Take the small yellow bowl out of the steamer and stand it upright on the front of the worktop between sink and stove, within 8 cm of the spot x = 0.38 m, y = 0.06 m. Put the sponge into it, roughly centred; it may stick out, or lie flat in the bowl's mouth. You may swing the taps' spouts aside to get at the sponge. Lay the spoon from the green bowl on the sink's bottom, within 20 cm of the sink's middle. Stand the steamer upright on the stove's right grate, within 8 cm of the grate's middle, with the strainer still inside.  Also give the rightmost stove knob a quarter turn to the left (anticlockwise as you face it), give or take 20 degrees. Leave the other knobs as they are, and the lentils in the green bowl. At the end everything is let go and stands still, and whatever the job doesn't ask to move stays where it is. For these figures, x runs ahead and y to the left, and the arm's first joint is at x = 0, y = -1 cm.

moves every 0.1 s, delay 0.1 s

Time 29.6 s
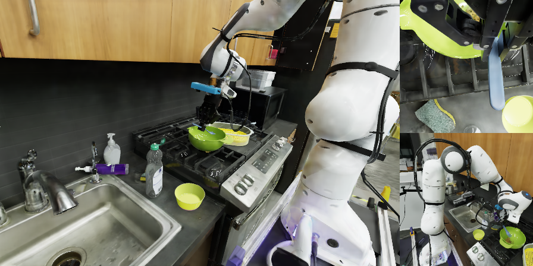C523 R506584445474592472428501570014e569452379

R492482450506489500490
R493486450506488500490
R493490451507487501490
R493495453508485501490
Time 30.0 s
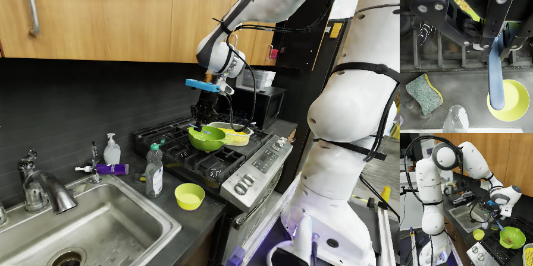C523 R502579431478593471421500561014e572448370

R492498454509483501490
R492502455509482501490
R491503455509481502490
R491506456509480502490
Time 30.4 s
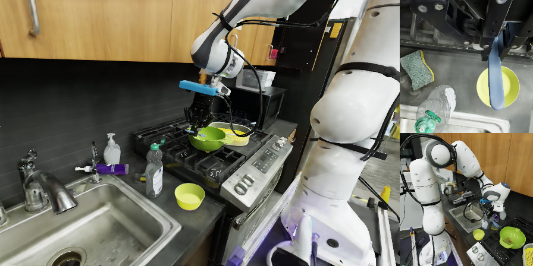C523 R498579416482595473412497548014e574446363

R491508458509479502490
R490510459509478502490
R490512460509478502490
R489514461509477502490
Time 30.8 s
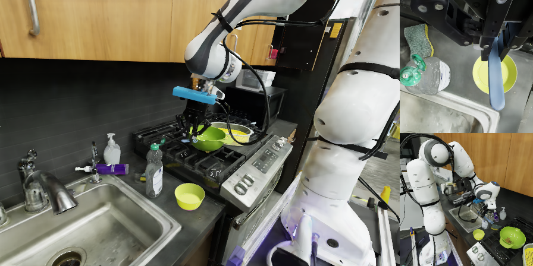C523 R494582403487596476404494529014e574446358

R489516462510477502490
R488518463509477502490
R487520464509477502490
R485523465508476502490
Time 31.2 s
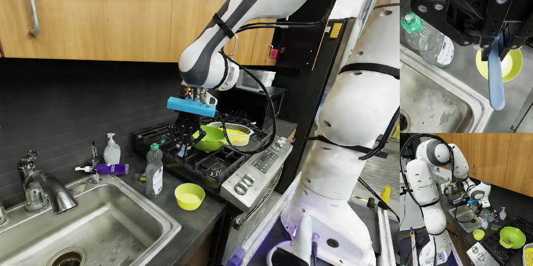C523 R491586390492598481400493507014e572446356

R483526466508476502490
R481530468507476502490
R479533470507477502490
R477536472506478502490
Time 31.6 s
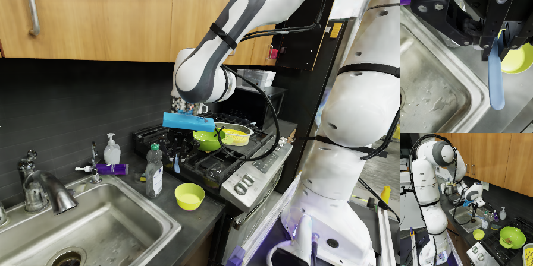C523 R487593379495599488402493483014e567447356

R474538474506479502490
R471540476505480501490
R467541477504481501490
R465542481504482501490
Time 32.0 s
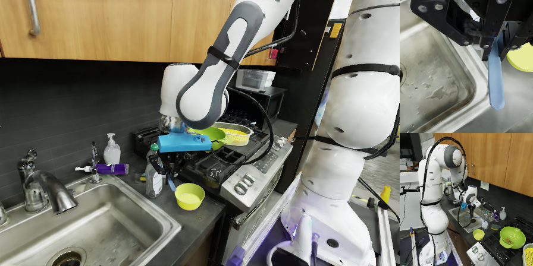C523 R482602371497600494408495460014e558450361

R463544485504483501490
R463546488503484501490
R463547490503485501490
R462548493503486501490
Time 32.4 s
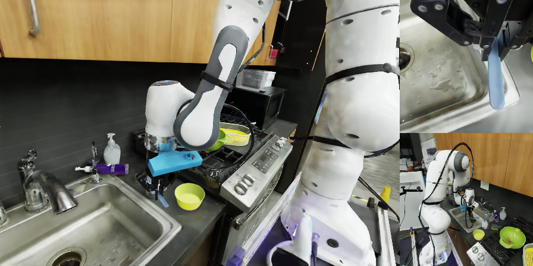C523 R475613366498600499417498444014e545457364

R462548495503486502490
R462549497503487502490
R462549498503488502490
R462549499502492501490
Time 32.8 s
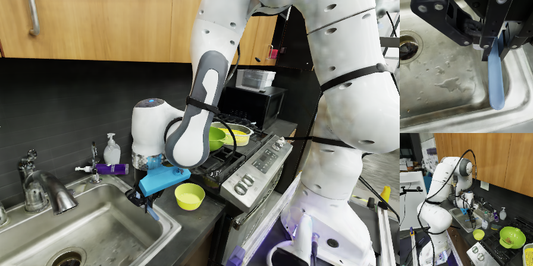C523 R468624365498600502425500434014e533465364

R462549499501495501490
R462550500500497502490
R462550500
R464552500
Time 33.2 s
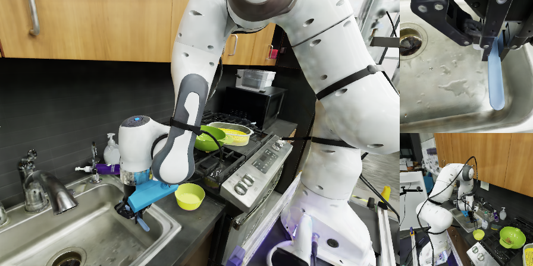C523 R459637365498600504429502429014e521477364

R465552500
R469553499
R471554499
R476553499
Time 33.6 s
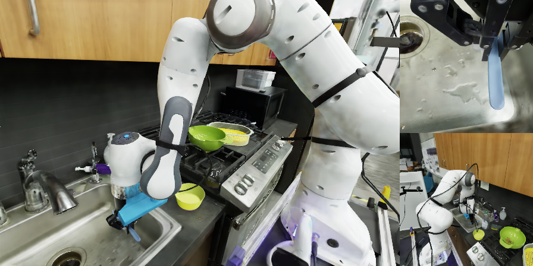C523 R453648365498600504430502429014e514488364

R480549498
R484538498
R486532498
R488526499
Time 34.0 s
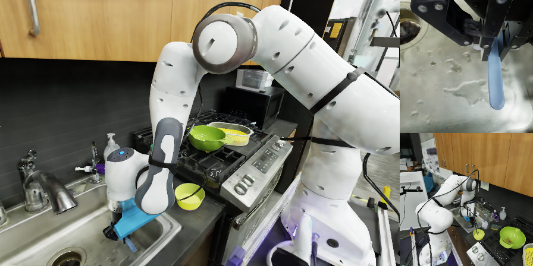C523 R449662365498600504430502428014e509501364

R489523499
R491518498
R492517498
R493516498
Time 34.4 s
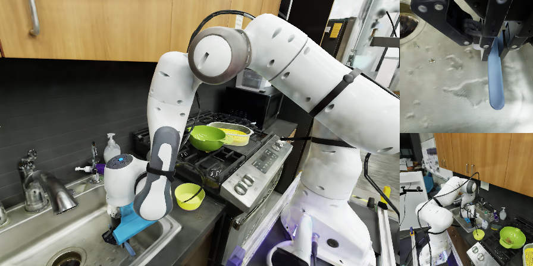C523 R448666365498600504430502428014e508505364

R493516498
R493516498
R493516497
R494516497
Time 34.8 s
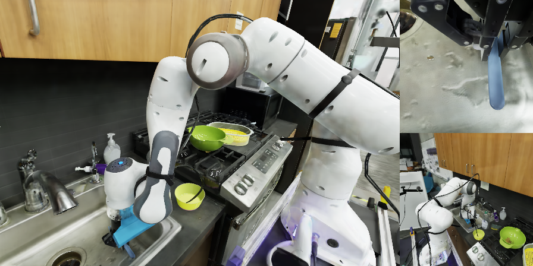C523 R448669365498600504431502428014e507508364

R494514497
R494511498
R494508498
R494507498
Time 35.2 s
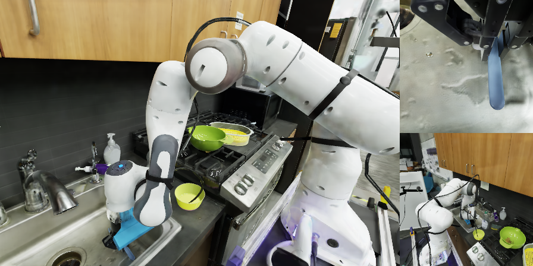C523 R448671365498600504431502428014e506510363

R494506498
R495506497
R496506498
R497505498
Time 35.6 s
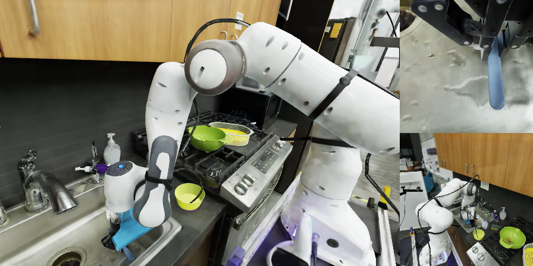C523 R447672365497600504430501429014e506511363

R498503500
hold
hold
hold
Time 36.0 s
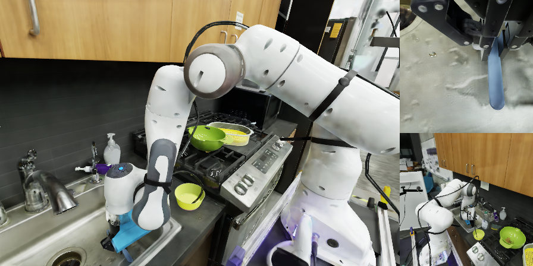C523 R447673365496600504430500428014e506512363

R501498500
R501498499
R501498499
R501498499
R501498499
R501498499
R501498499500500499520
R501498499500500499520
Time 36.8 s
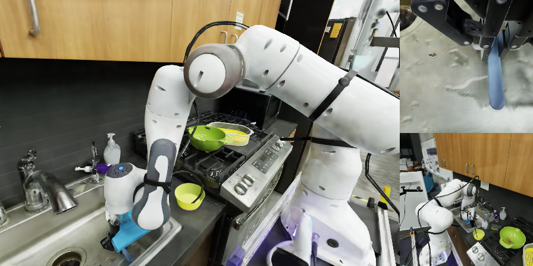C523 R446673365496600504430500428014e506513363

R502498500500500499520
R502498500500500499512
R502498500
R502498500
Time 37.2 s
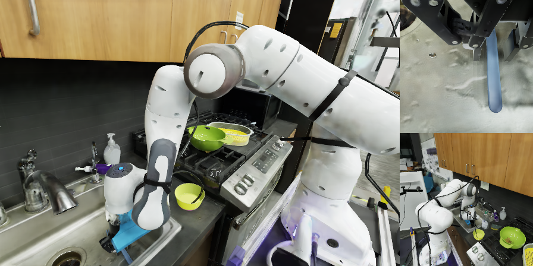C523 R446673365496600504430500428034e506513363

R502498500
R502498500
R502499500
R502499500
R502499500
hold
R502481500
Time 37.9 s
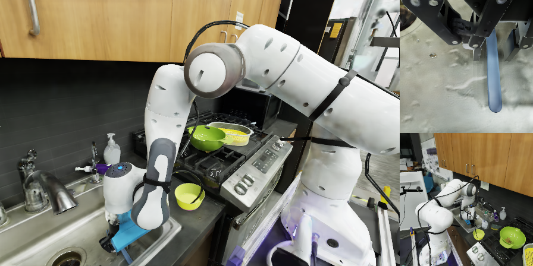C523 R446673365497600504430500428034e506512363

R501462500
R505440501
R510425502
R523419506499494500500
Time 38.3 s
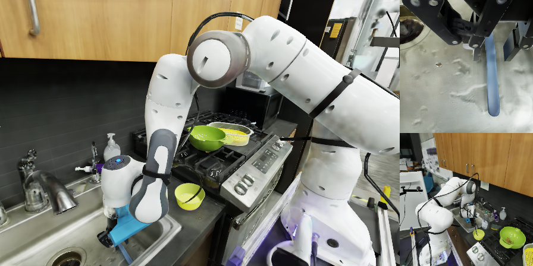C523 R445664365496600504431500428034e508504363

R536420510498487499500
R548430514497480499500
R555440517496476499500
R556451517496474500508
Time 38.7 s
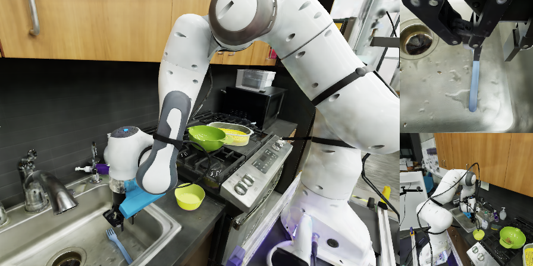C523 R450645366496600502438500422034e516487366

R554458517496473500508
R549462515497473501509
R544464514497473502500
R540466514497473502506
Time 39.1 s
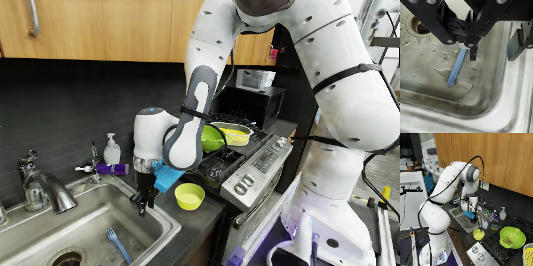C523 R468632372498600496464496407044e530472376

R538467516498472502500
R535469520498472502507
R533470523498472502500
R529473527498473502505
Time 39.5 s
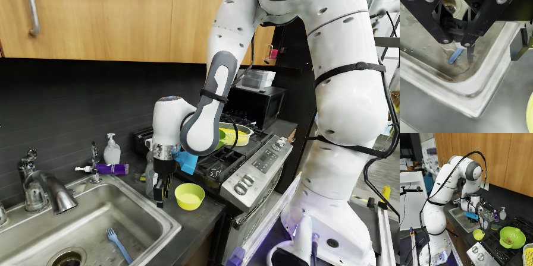C523 R480624376500600491492491401050e543465383

R526475529498473503500
R522478532498474503505
R519480534497474503500
R515483537497474503506
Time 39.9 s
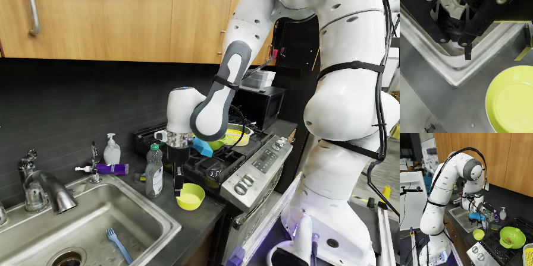C523 R489618383503599488517488402054e554460387

R511485540498474503500
R506489543498474503505
R502491545498474503500
R494493549497474503505
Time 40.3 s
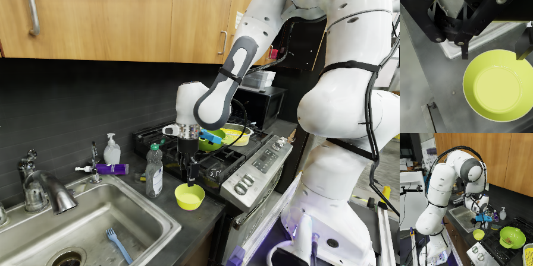C523 R498615394507599485547483413062e563459390

R489496551497474504500
R482499552497474504505
R476502552496474504500
R468505551496474504506
